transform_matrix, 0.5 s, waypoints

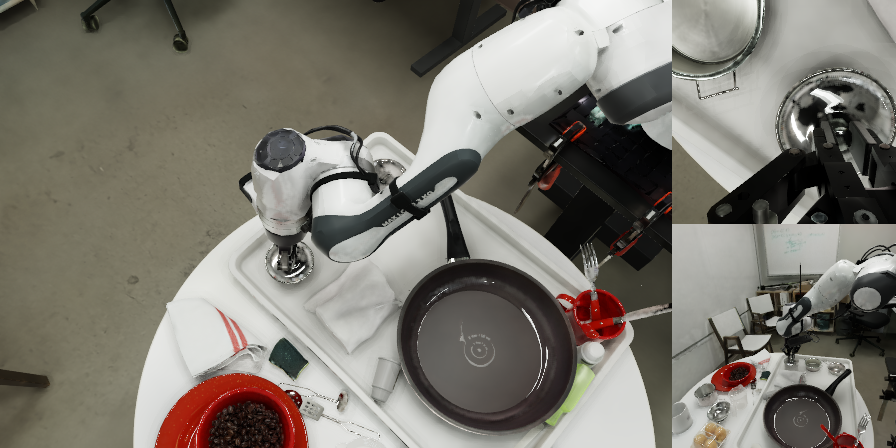R 664 -337 62, 3 -1 -100, 72 70 1, 18. Camera 890 32 1025, -31 -33 -89, -73 69 0
matrix: -0.695 0.718 0.027 0.664 0.718 0.696 -0.009 -0.337 -0.025 0.013 -1.000 0.062; gripper: 0.018

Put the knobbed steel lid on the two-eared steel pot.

matrix: -0.697 0.717 -0.012 0.574 0.717 0.697 -0.005 -0.340 0.004 -0.012 -1.000 0.106; gripper: 0.000
